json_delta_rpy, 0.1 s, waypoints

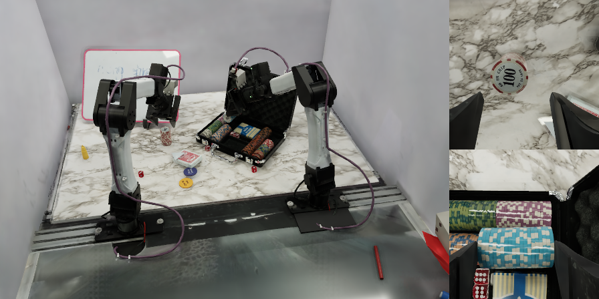R 457 -105 106, 55 67 -50, 76 -65 -4, 67. L 400 162 111, 55 -21 -81, -35 -94 0, 61. Camera -797 143 928, 77 -13 -63, -17 -99 0

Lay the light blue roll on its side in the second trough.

{"right": {"position": {"x": 6.3, "y": -5.5, "z": -22.4}, "rotation": {"roll": -1.9, "pitch": 0.3, "yaw": -1.8}, "grip": 0.31}, "left": {"position": {"x": 1.5, "y": -0.7, "z": 0.2}, "rotation": {"roll": 0.1, "pitch": 0.1, "yaw": 0.2}, "grip": 0.72}}
